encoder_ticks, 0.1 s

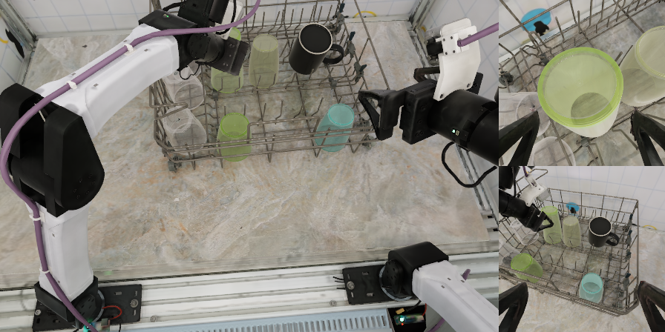R joints 10 43 64 -49 -10 -4, 239 -235 325, 83 31 -46, 34 -94 -1, 96. L joints -34 122 109 -35 -9 0, 495 12 160, 64 -23 -74, -45 -89 -11, 81. Camera -48 -4 686, 44 -4 -90, -8 -100 0
2158,2539,2777,1494,1932,2002,96,1657,3441,3290,1650,1949,2044,81

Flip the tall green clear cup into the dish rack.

2158,2539,2777,1494,1932,2002,96,1666,3445,3304,1637,1972,2028,82
